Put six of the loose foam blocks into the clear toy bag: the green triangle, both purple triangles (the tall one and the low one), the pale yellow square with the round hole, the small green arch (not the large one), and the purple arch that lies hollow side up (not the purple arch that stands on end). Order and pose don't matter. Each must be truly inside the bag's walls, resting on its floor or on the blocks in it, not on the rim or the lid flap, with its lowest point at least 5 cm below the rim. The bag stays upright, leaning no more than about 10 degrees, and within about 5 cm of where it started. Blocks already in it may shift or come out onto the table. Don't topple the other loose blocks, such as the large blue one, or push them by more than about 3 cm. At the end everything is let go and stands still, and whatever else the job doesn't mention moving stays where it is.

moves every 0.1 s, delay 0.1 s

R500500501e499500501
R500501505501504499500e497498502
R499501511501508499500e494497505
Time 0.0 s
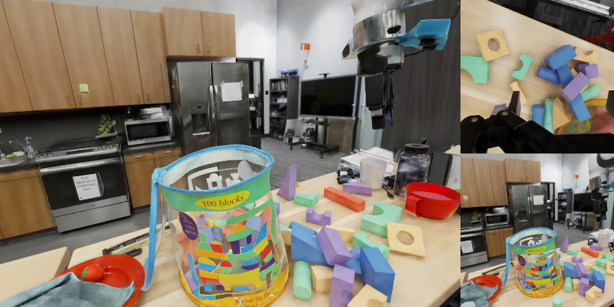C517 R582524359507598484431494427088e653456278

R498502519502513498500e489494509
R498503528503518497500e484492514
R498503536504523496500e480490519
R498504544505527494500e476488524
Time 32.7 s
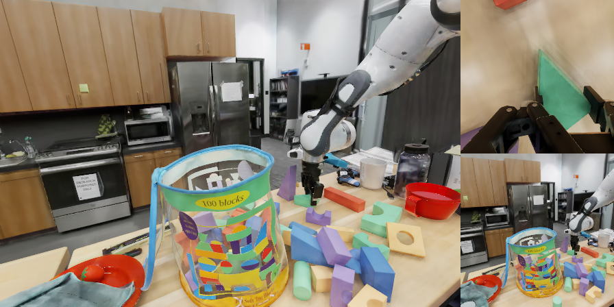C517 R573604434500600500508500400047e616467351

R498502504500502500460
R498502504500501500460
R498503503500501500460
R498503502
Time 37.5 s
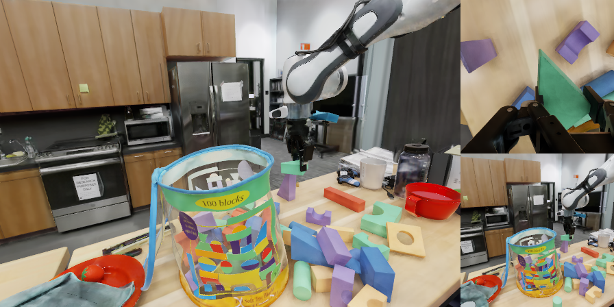C517 R555561417506600502521501402046e619453325

R480434472504495490490
R479434473504495490490
R479434474504495490490
R476437473504495490490
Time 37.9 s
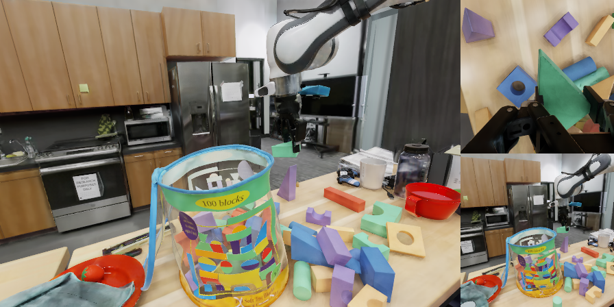C517 R545539407513599505531501405046e618452318

R474439472504495490490
R473450473504496491490
R473460475504497492490
R473469477504497492490
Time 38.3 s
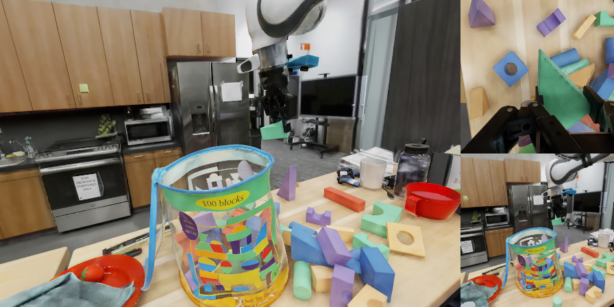C517 R537525398518598509538501407046e617451316

R480480486503499493490
R477488486503499493490
R474493484503499494490
R469495479503499493490
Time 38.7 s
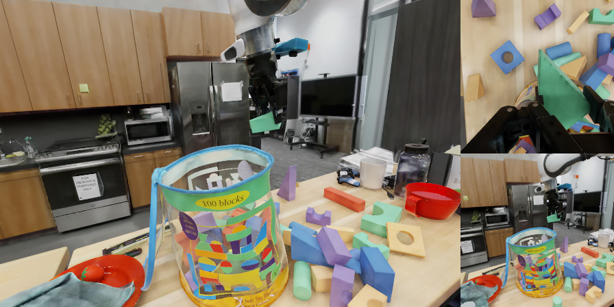C517 R529519391521597511543501410046e614452316

R475496483503500494490
R474502483503499494490
R474508483503499494490
R473511483503499494490
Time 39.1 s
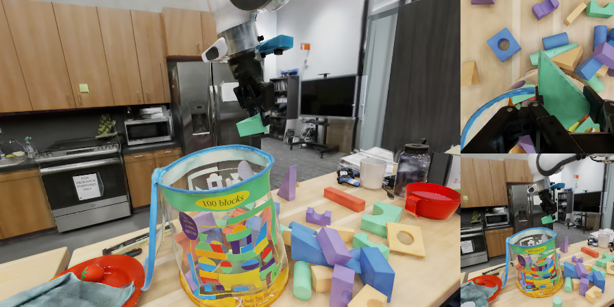C517 R519519382525596513547500412046e609454320

R474520483504499494490
R475527484504498494490
R479529487504498494490
R483535491504499495490
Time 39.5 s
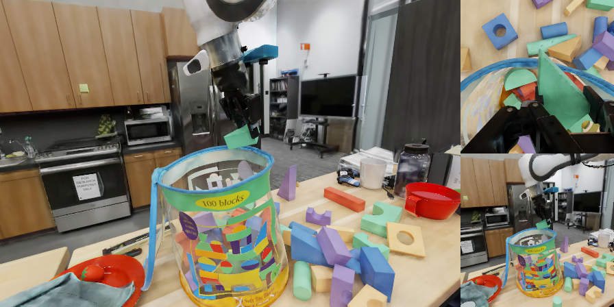C517 R512526376528595515551498414046e604457323

R485538495505500496490
R487542498505500497490
R491534500505500498490
R495537501505501499490
